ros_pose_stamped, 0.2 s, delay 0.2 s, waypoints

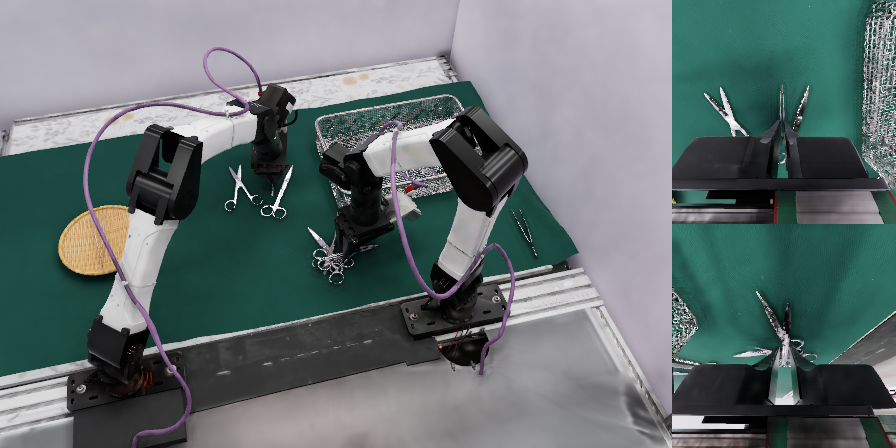R 180 -139 22, -1 0 -100, -98 -19 1, 16. L 411 -27 21, 42 -13 -90, -26 -97 2, 6. Camera -510 49 1008, 60 -14 -78, -23 -97 0
right_pose: {position: {x: 0.1801, y: -0.1394, z: 0.0215}, orientation: {x: 0.771, y: -0.637, z: -0.005, w: 0.003}}
right_gripper: {position: 0.0156}
left_pose: {position: {x: 0.4106, y: -0.0270, z: 0.0208}, orientation: {x: 0.966, y: -0.125, z: 0.222, w: 0.037}}
left_gripper: {position: 0.0055}

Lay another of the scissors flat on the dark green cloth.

right_pose: {position: {x: 0.1798, y: -0.1377, z: 0.0204}, orientation: {x: 0.771, y: -0.636, z: -0.005, w: 0.004}}
right_gripper: {position: 0.0000}
left_pose: {position: {x: 0.4152, y: -0.0118, z: 0.0820}, orientation: {x: 0.960, y: -0.122, z: 0.247, w: 0.050}}
left_gripper: {position: 0.0000}
